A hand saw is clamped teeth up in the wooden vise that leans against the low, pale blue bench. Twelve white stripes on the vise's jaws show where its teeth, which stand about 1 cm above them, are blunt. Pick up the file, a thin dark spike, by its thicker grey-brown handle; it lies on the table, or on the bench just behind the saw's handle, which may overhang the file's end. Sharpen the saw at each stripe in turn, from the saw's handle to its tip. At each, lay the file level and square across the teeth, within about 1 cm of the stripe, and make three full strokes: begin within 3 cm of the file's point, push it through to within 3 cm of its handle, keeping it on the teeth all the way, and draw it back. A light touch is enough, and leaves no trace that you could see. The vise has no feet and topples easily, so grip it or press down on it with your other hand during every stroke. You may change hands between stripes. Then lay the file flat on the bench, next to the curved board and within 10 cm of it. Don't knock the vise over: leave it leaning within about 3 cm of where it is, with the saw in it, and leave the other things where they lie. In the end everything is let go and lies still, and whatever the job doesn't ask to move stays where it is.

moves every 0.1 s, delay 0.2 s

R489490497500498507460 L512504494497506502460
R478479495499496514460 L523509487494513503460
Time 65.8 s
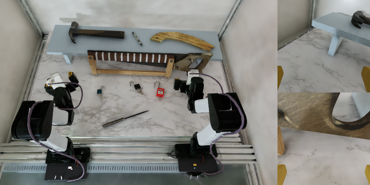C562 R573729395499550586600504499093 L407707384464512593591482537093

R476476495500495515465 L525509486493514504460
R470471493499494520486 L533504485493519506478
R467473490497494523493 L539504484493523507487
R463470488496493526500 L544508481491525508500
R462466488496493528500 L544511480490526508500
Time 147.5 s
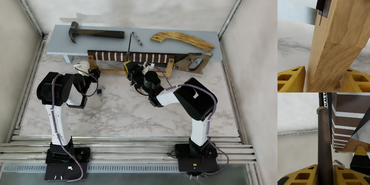C562 R486696395430498571489599491015 L444723412524514596594472480038

R507516449494493495490 L500506499
R508516449494492495490 L501506499
R512517450494493495490 L501506499
R514519450494493495490 L501506499
R515520451494492495490 L500506499
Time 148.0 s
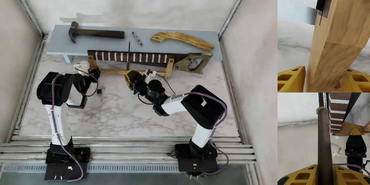C562 R488695380425500566491599489015 L444723412524514596594472480038

R507521480494497495490 L500506499
R500522509494501495490 L500506499
R495522527494504495490 L500506499
R493522537494505495490 L500506499
R495523542494506496490 L500506499
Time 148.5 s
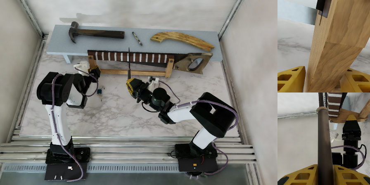C562 R490695370422501562492599489015 L444723412524514596594472480038

R496524543495506496490 L500506499
R497524543496506496490 L500506499
R499523543496506497490 L500506499
R500522542496506497490 L500506499
R502520513496502496490 L500506499
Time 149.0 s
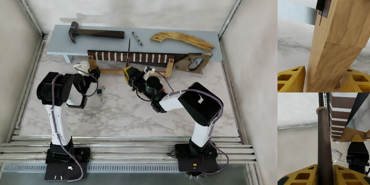C562 R487695388427499569490599490015 L444723412524514596594472480038

R502517483495497496490 L501506499
R503515464495494496490 L501506499
R506515453495493495490 L501506499
R506516448494492495490 L500506499
R508516448494492495490 L500506499
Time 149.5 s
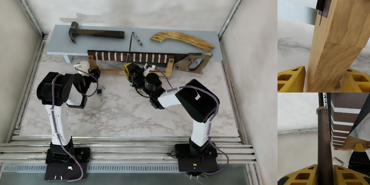C562 R487696391429499570489599491015 L444723412524514596594472480038

R511517449494492495490 L500506500
R513519450494492495490 L500506499
R514520451494492495490 L500506499
R507521479494496495490 L500506499
R500522508494501495490 L500506499
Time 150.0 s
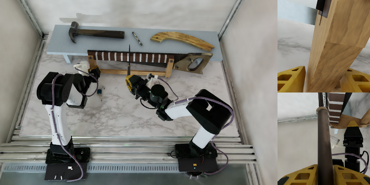C562 R490695373423501563492599489015 L444723412524514596594472480038

R495522526494504495490 L501506499
R493522537494505495490 L501506499
R495523542494506496490 L500506499
R496524543495506496490 L500506500
R497524543496506496490 L500506499
